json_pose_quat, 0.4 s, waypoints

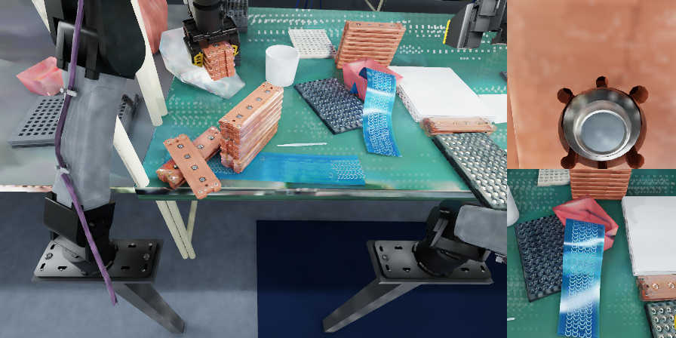R 274 -356 324, 84 -2 -54, -2 -100 0, 93. L 427 126 192, 23 1 -97, 39 -92 8, 60. Camera -178 43 498, 64 -3 -77, -1 -100 3
{"right": {"position": [0.274, -0.356, 0.324], "rotation": [0.005, 0.877, -0.008, 0.480], "gripper": 0.093}, "left": {"position": [0.427, 0.126, 0.192], "rotation": [0.020, 0.973, 0.200, 0.112], "gripper": 0.060}}

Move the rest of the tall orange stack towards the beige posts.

{"left": {"position": [0.433, 0.151, 0.202], "rotation": [0.020, 0.883, 0.439, 0.164], "gripper": 0.019}}
